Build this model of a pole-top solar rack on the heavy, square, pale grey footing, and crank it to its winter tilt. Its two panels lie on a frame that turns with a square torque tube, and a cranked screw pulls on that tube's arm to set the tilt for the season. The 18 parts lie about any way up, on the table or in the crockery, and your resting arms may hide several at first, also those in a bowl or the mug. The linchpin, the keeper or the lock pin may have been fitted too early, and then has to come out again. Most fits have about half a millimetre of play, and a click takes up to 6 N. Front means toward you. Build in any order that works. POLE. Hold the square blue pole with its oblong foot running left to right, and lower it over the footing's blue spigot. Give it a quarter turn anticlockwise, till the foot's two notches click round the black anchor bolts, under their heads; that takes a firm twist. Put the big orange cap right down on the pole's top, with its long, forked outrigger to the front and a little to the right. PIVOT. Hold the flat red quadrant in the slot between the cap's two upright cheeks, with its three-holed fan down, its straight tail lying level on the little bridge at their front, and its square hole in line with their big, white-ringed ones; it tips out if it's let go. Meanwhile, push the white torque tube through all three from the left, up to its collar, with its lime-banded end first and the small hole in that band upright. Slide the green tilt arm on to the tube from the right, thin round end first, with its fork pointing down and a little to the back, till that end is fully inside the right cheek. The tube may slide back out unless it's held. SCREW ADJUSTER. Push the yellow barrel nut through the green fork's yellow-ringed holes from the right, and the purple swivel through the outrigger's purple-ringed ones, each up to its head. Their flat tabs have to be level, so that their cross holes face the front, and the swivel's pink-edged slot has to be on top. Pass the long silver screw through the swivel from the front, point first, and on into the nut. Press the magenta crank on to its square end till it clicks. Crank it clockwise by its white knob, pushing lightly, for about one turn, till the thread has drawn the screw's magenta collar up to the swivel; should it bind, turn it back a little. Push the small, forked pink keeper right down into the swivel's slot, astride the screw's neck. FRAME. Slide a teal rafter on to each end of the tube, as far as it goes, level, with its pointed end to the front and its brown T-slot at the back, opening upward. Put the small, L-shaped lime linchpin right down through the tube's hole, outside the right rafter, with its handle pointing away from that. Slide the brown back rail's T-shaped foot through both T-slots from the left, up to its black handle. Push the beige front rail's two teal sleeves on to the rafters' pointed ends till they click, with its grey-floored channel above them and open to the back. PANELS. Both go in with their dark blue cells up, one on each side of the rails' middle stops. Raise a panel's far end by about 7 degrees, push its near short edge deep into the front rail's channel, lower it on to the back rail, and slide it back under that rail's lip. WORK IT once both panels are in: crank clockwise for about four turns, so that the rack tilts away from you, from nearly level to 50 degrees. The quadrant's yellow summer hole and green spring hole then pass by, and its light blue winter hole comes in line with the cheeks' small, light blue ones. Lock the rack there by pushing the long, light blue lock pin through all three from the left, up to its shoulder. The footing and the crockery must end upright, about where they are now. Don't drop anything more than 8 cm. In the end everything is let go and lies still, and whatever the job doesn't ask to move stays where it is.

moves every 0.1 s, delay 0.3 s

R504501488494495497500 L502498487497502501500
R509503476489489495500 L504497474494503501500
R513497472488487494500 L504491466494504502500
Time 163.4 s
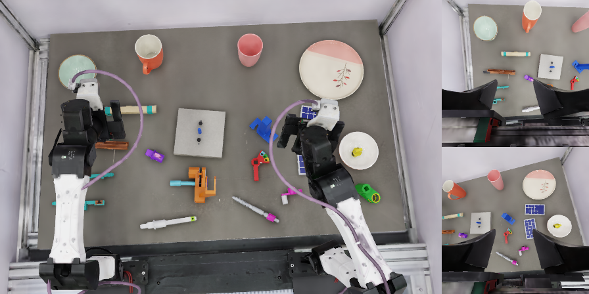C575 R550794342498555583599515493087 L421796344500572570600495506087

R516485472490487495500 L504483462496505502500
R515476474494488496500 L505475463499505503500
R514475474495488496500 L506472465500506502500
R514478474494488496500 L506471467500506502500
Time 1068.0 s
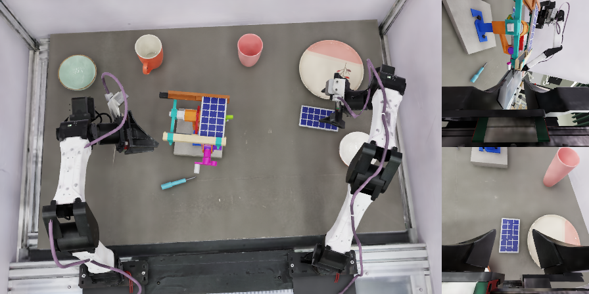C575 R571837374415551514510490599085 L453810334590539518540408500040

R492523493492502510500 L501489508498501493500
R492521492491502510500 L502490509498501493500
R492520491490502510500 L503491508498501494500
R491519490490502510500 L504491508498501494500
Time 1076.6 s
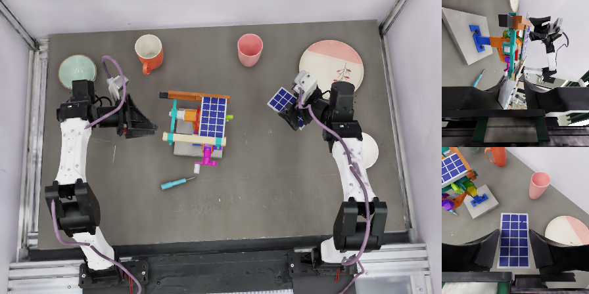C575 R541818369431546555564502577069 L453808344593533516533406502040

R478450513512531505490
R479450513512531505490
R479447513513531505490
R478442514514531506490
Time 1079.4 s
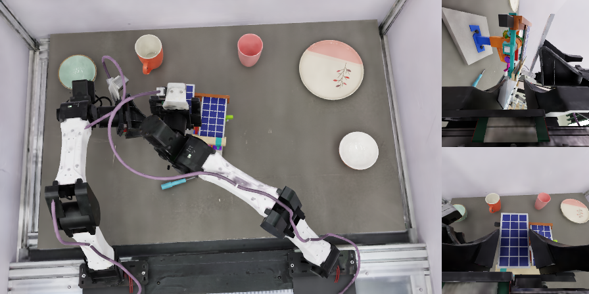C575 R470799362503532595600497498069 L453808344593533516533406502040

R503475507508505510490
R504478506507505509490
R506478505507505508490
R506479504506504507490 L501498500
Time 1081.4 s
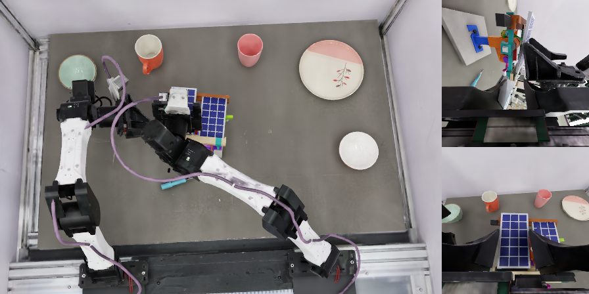C575 R471803362506529595600499495069 L454807344594532515532405501040

L499503501
R499503500 L499503501
R500503500 L499502501
R500503500
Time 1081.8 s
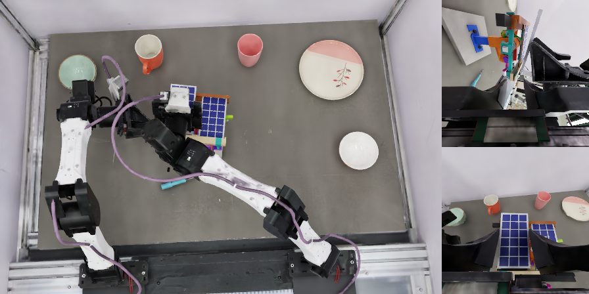C575 R471801362506528596600501494069 L454807344594532515532405502040

R499503500
R499503500
R500502500
R500503500
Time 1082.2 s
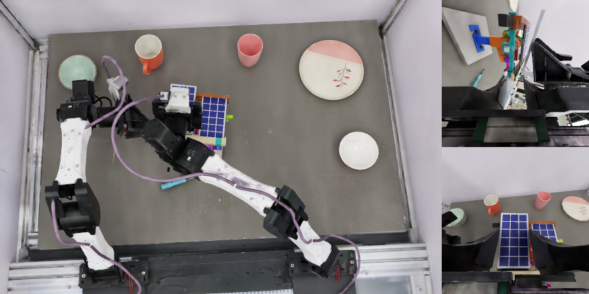C575 R471801362506528596600501494069 L453808344593533516533406502040

R500502500
R498505499
R497508498499499500490
R497511498
R497514498
R498514498
R498516498
R499516498
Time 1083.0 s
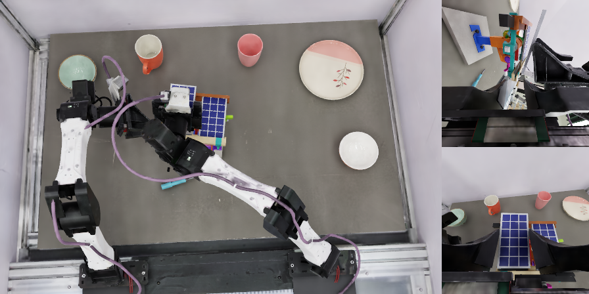C575 R470800363505528596600503494069 L453808344593533516534406502040

R499517497498499498490
R500519497498499497490
R500516497498499498490
R499514497498499498490
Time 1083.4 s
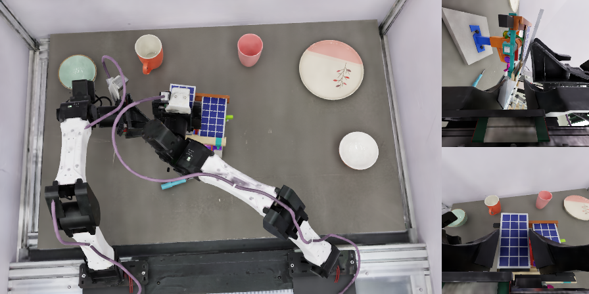C575 R470802363505528596600503494069 L453808344593533516534406502040

R499511497
R499510497
R499510497
R499510497
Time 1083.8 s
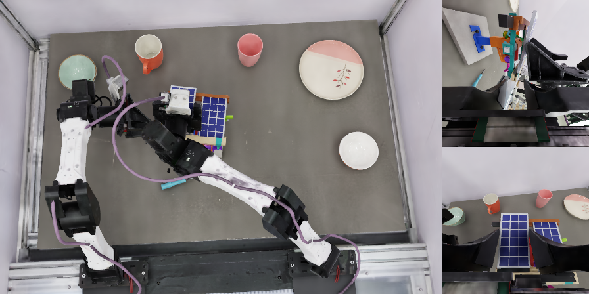C575 R470804363506528596600502493069 L453808344593533516534406502040

R499510497
R499508498
R498504498
R498501499
R498501499
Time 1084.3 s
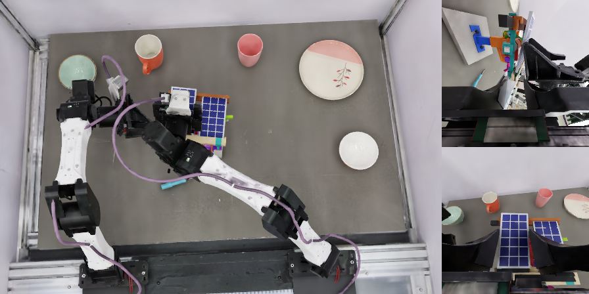C575 R471806362506529595600501493069 L453808344593533516534406502040

R498501499
R498501499
R498501499
R498501499
R498501499
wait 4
R498500499500498500490
R497500499
R496500499
R495499499
R496499499
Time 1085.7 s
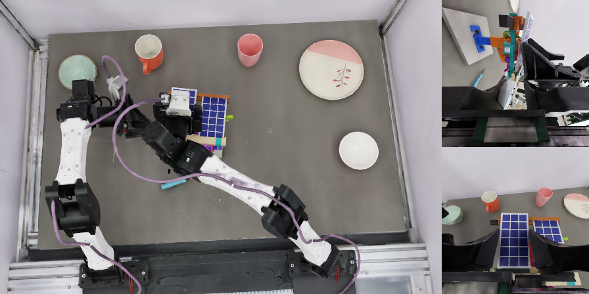C575 R471806362506529596600501494069 L453808344593534516534406502040

R496499499
R496499500
R496499499
R496499499
R496499500
R497499500
hold
R500502501
R500503501
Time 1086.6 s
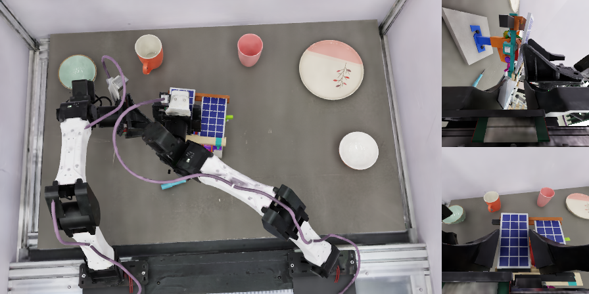C575 R470805362504529596600502495069 L453808344593533516534406502040

R500503501
R500504501
R500504501
R501504499
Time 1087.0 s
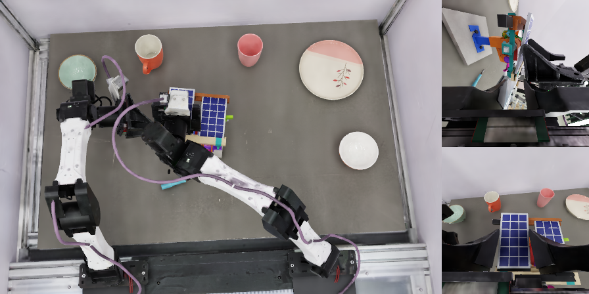C575 R470805362504529596600501496069 L453807344593533516533406502040

R501503498500500498490
R501503498
R501502497
R501503497501500499490
R500504498
R501506497
R501508497
R501508496
R502508497
R502506496
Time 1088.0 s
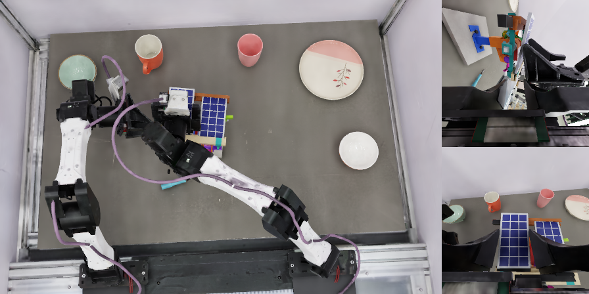C575 R469805362504528596600501496069 L453808344593533516534406502040

R502506496
R502506496
R502505496
R502505496 L501498500
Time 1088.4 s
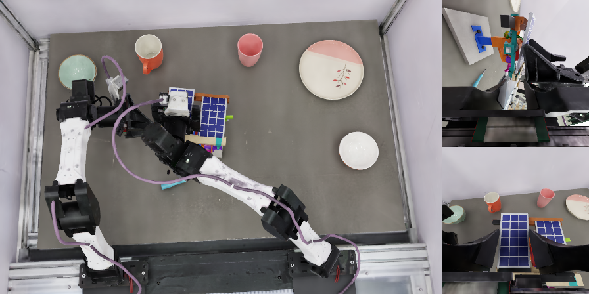C575 R469805362504528596600502495069 L453808344592535516535406502040

R502504496499499497490 L501497499
R502504496498499497490 L501497499
R502503496498499496490 L501496499
R502503497498499496490 L501497499
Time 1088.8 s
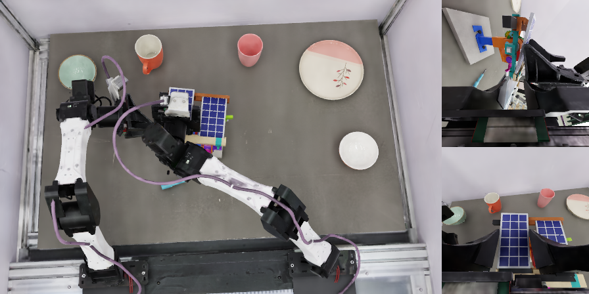C575 R469806362504527596600503495069 L453809344592535516535406502040

R502503497498499496490 L501497499
R501503497498499497490 L501497499
R501503498499499497490 L501497499
R500503498 L501497499
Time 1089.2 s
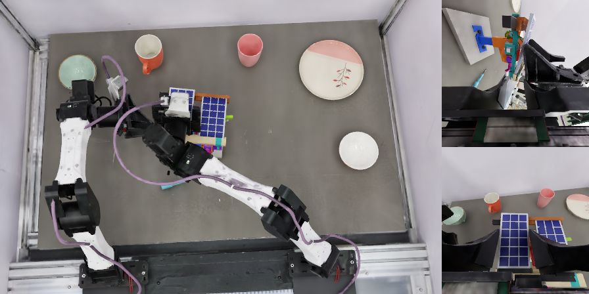C575 R470806362504527596600503495069 L453809344592535516535406502040

R500503499 L501497500
R500503499 L501497500
R500503499 L501498500
R500503499 L501498500
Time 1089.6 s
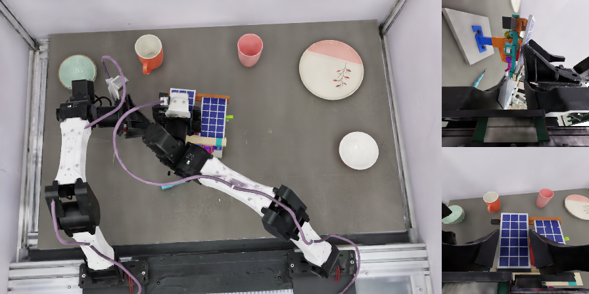C575 R470806361505527596600501495069 L453809344592535516535406502040

R499503500 L501498500
R499502500
R499502500
R499502500
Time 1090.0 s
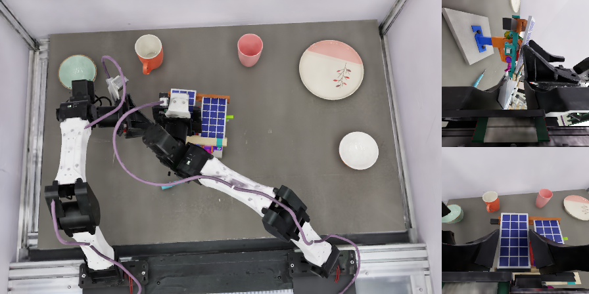C575 R470806361505527596600500495069 L453808344593534516534406502040

R498502500
R498502500
R498502500
R499502501
R499502500 L495498500
R499502500 L490498500
R499502500 L486498500
R499502501 L489498500
L488501498
R502500503 L487511497497500504500
R503500504 L484517498496499507500
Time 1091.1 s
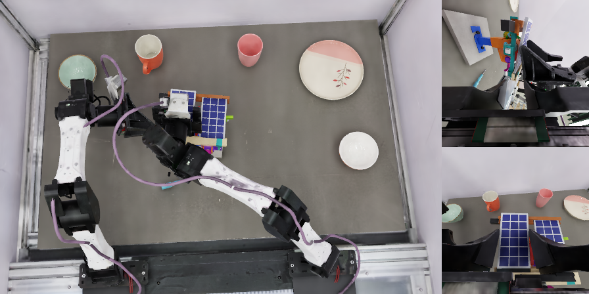C575 R470806361504528596600499496069 L452806344594532516532405500040

R503500504 L481520499496499508500
R502500504 L479521499496499509500
R502500504 L482522498496499509500
R502500504 L486522497495499508500
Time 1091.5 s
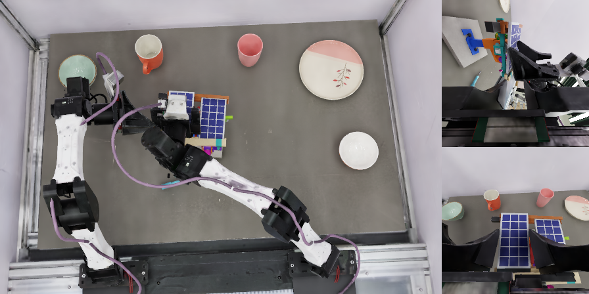C575 R469806360503528596600499497069 L451802344595526516527404497040

R502500504 L489522496495499508500
R502500503 L490521496495500508500
R502500503 L490522497495500509500
R502500503 L490522497495499509500
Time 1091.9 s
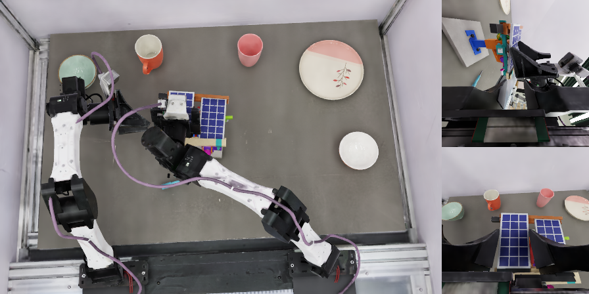C575 R469806360503528596600499497069 L449802345595526517527404496040

R501500503 L490521498495499509500
R501500503 L492518498497499509500
R501500502 L494516498497500508500
L497514498498501507500
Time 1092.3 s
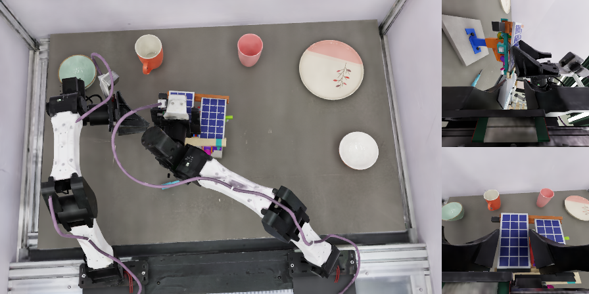C575 R469806360503528596600499497069 L448804345595526516527404498040

L498511498498501505500
L499506499499500503500
hold
hold
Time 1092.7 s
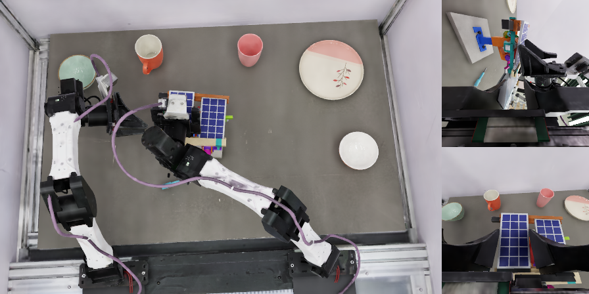C575 R469806360503528596600499497069 L446807344593532516533405500040

L501498500
L501498500
L501497500
L501497500
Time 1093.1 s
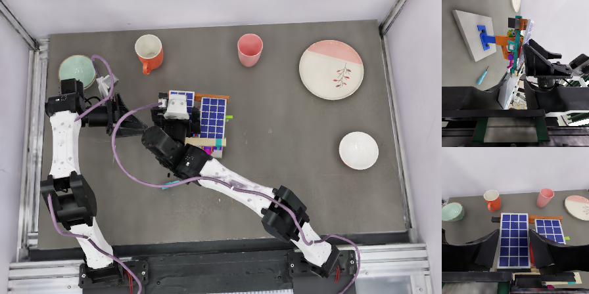C575 R469806360503528596600499497069 L446809344593534515534406501040

L501496500
L501496500
L501496499
L501496499
L501496499
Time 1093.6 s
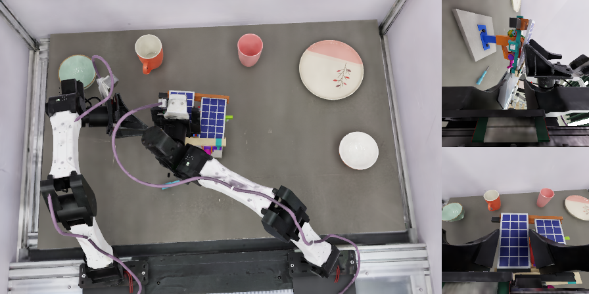C575 R469806360503528596600499497069 L446809344593534515534406502040

L501495499
L501495499
L501496499
L501497500
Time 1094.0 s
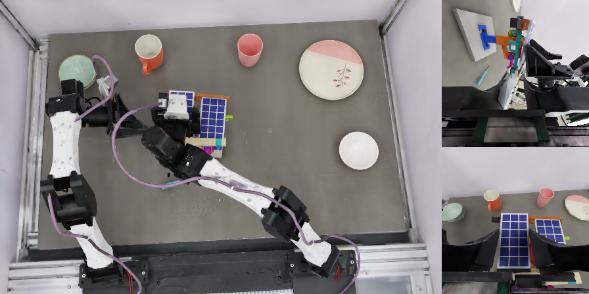C575 R469806360504528596600500496069 L446809344593534515534406502040

hold
hold
hold
hold
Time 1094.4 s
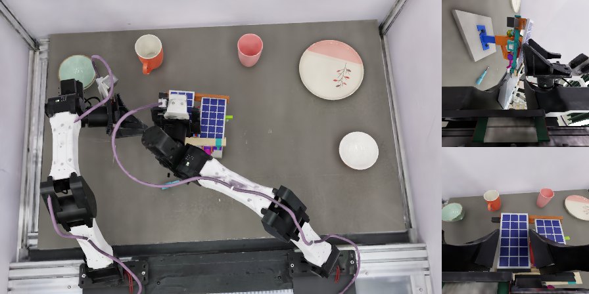C575 R469806360504528596600500496069 L446808344593534516534406501040

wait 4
R500497500
R500495501
R501494500500499499490
R502492499
R502492497501498500490
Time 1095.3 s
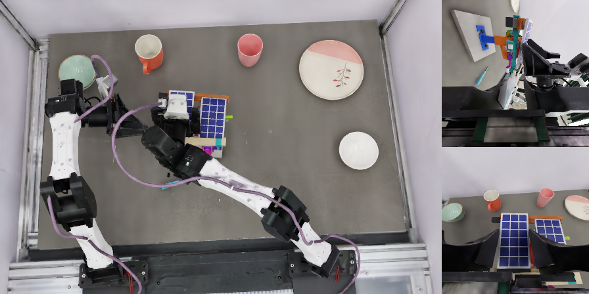C575 R469807361504528596600500496069 L446808344593533516534406501040

R502490496
R503491496
R503491494
R504491495
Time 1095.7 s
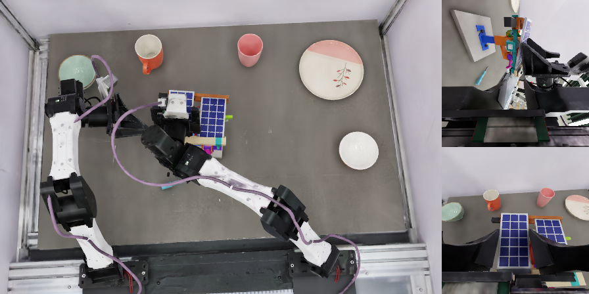C575 R469807361504528596600499496069 L446808344593533516534406501040

R504491494
R504491494
R504491494
R504491494
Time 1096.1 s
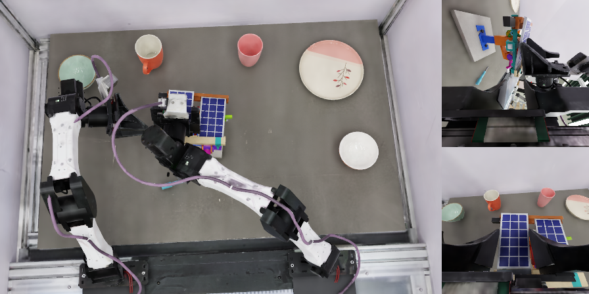C575 R469807361504528596600500496069 L446808344593533516534406501040

R504491494
R504491495
R503492495
R502492496
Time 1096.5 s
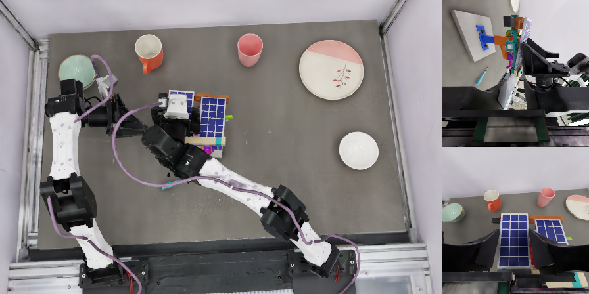C575 R469807361503527596600501496069 L446808344593533516534406501040

R501493497
R500493498
R500493498
R501493499
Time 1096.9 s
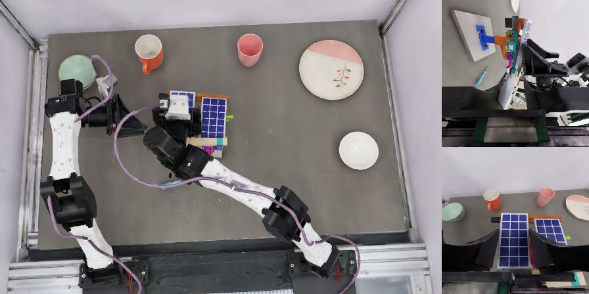C575 R470807360503528596600500497069 L446808344593533516534406501040

R501493499
R500493500
R500494500
R500494500
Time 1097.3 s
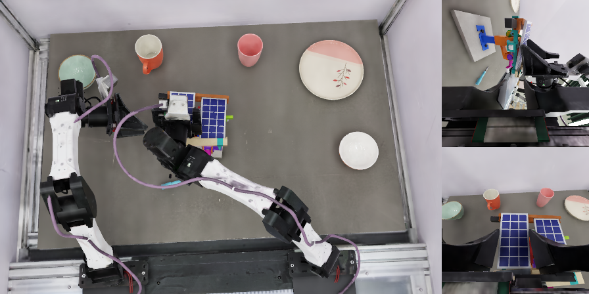C575 R470807360503528596600499498069 L446808344593533516534406501040

R500494500
R500494500
R500495501
R500496501
R499497501
R499497501
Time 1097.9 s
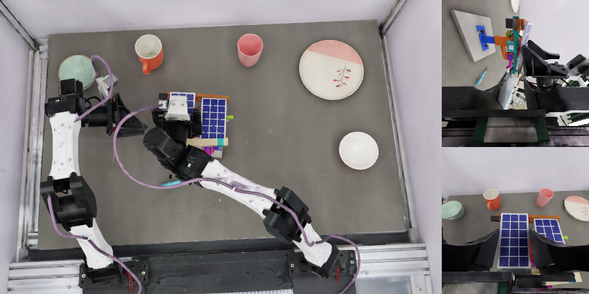C575 R470806359502528596600498498069 L446808344593533516534406501040

R499497501
R500497501
R500498501
R499497501
R499498501
R500498501
R500498501
R500498501
R500498501
R500498501
R499498501
R499498501
R499498501
R503492505499500499490
R506486508498500497490
R511480509498500497490
R516482508497500496490
R520489507496499494490
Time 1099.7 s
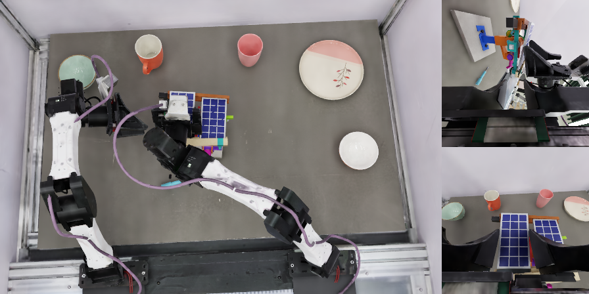C575 R470804360502527596600500498069 L446808344593533516534406501040

R522487507496499493490
R522479509497499496490
R520472509499499499490
R515481507
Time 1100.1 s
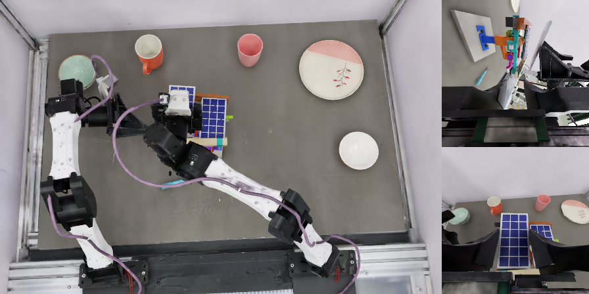C575 R472795360503526596600500497069 L446808344593533516534406501040

R510494505498499498490
R506505505497498496490
R503512505496498495490
R503514505496498495490
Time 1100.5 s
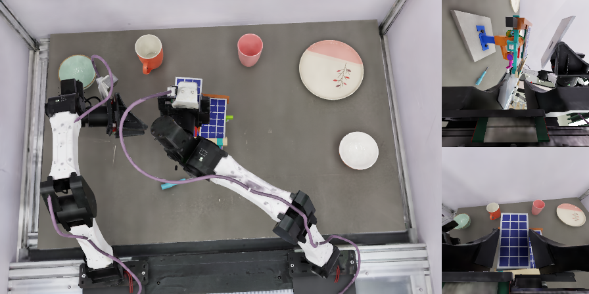C575 R476786362503524597600503496069 L446808344593533516534406501040

R503513505496498496490
R502512505496499496490
R501511504497499497490
R499508502
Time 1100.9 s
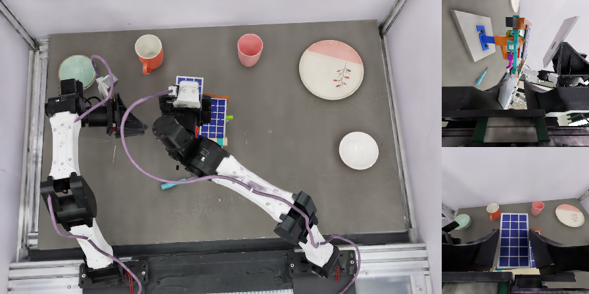C575 R477785362502525597600502497069 L446808344593533516534406501040

R497508501
R497507501
R497507501
R498506501
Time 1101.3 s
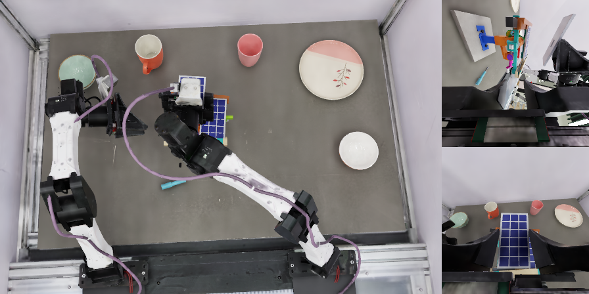C575 R478786363502527596600500498069 L446808344593533516534406501040

R498506501
R499504501
R499501500
hold
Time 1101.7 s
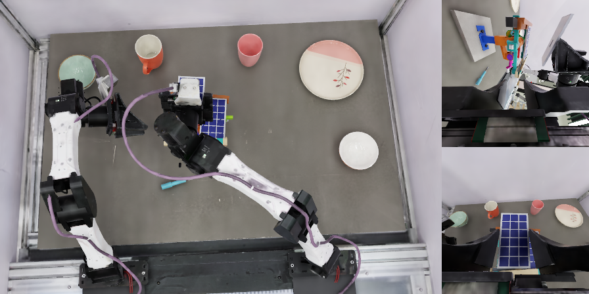C575 R477787363502527596600499498069 L446808344593533516534406501040

hold
L490490499498499501500
L480480498497497501500
L484467502501493503500
L491462503505489504500
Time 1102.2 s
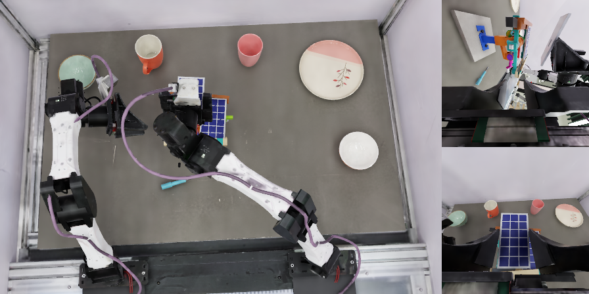C575 R477788363502527596600499498069 L446807344593533516534406501040

L502465499507488505492
L508464496512488507492
L508469495513487508486
L510478498512487508491
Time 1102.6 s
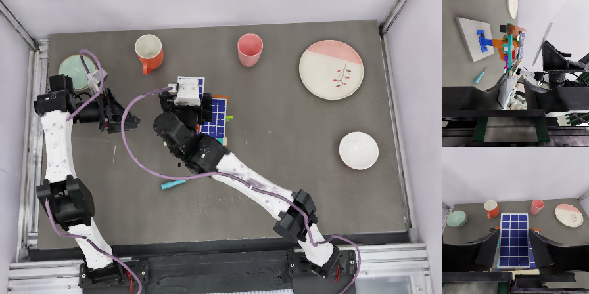C575 R477788363502527596600499498069 L442800346592534522534406503039

L510487501511485508486
L509490503511483508491
L509489503513479509487
L509486503516477509492
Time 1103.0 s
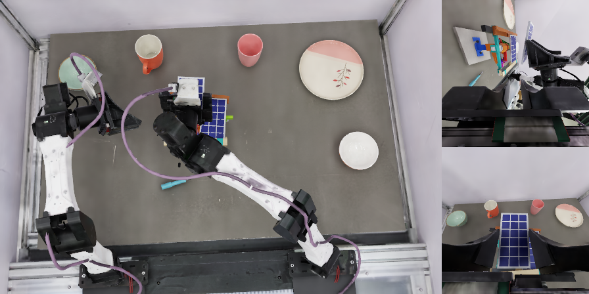C575 R477788363502527596600499498069 L446790342587535535538408496024

L510486501518474510485
L509487501519472510490
L507490501519471510500
L505493502519470509500
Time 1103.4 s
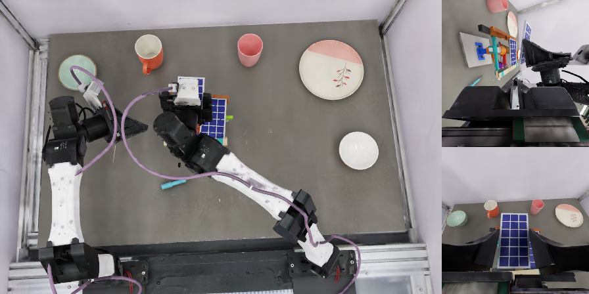C575 R477788363502527596600499498069 L451788338579537549545411495007

L503495503519470509500
L501497503519471508500
L499496504518471507500
L497495505518472506500
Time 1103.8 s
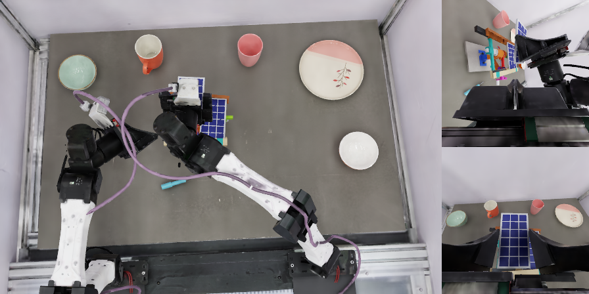C575 R477788363502527596600499498069 L458786332563535569556418491000

L496494506518472505500
L494494506518473505500
L493494506518473504500
L492492505518473503500
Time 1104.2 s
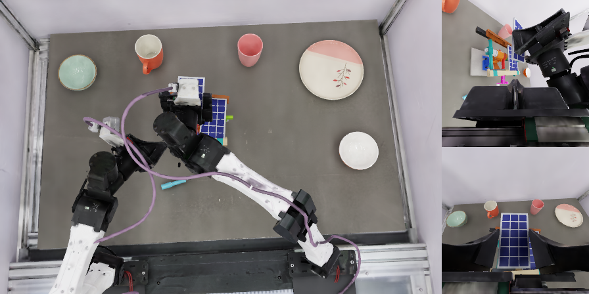C575 R477788363502527596600499498069 L464787327548530582564424491000

L491491504518473501500
L491490503518473500500
L496494500518476497500
L502498496517479495500
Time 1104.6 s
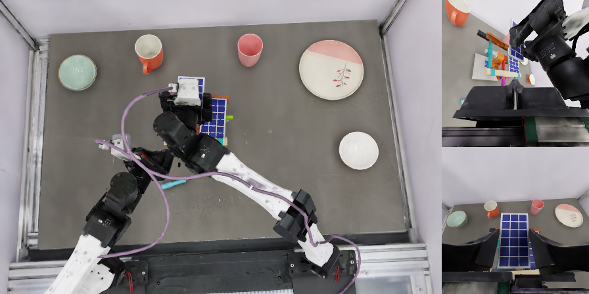C575 R477788363502527596600499498069 L469789324536523590570429491000

L504509495513485495500
L505516496510489494500
L505522498507493495500
L502516499506494495500
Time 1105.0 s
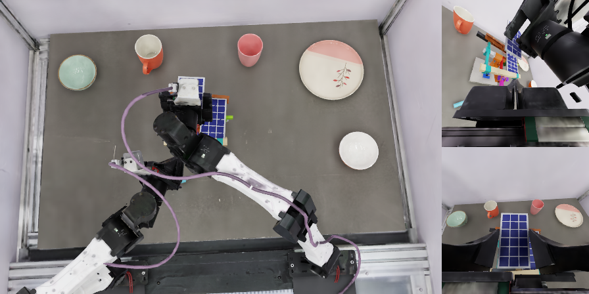C575 R477788363502527596600499498069 L476792320528513595571430489000

L500514504505496496500
L497511508504496497500
L495515511503496499500
L495517510502497500500
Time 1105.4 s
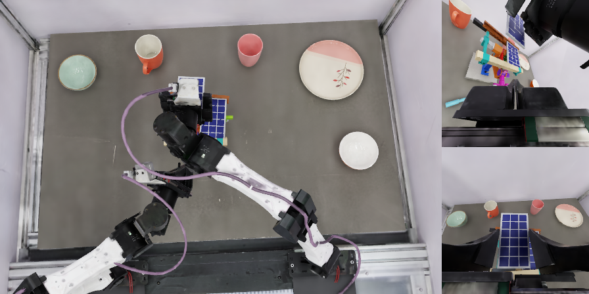C575 R477788363502527596600499498069 L480801319528511595570430488000

L493511509503497500500
L491506510503496500500
L490502511503495500500
L488503512502494501500
